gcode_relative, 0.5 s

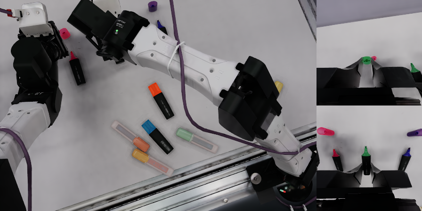R 449 24 46, 49 6 -87, 1 -100 -6, 26. L 536 171 62, 92 -12 -37, -14 -99 -3, 26. Camera 174 -1 734, 13 -5 -99, -32 -95 0

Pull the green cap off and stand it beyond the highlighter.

T1 G91 G1 X-0.1 Y0.2 Z-0.8 A0.2 B0.0 C0.2 S9.8
T2 G91 G1 X-0.4 Y0.3 Z-1.0 A0.0 B0.2 C0.5 S7.9
